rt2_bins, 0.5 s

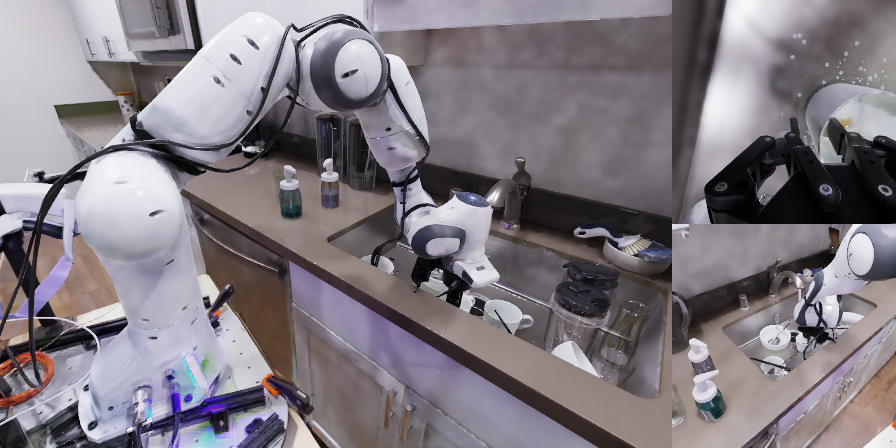R 604 -150 -140, 8 4 -100, 87 49 9, 36. Camera -22 -492 468, 53 71 -46, 80 -60 -1

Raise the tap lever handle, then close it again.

0 134 141 215 105 116 162 96
